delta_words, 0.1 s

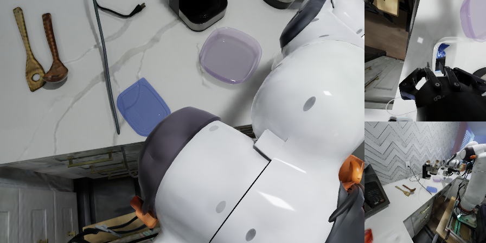R 364 693 337, -5 99 10, -50 -11 86, 36. Camera 763, 0 96 27, 100 0 0

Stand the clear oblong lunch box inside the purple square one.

R right 0 close 4
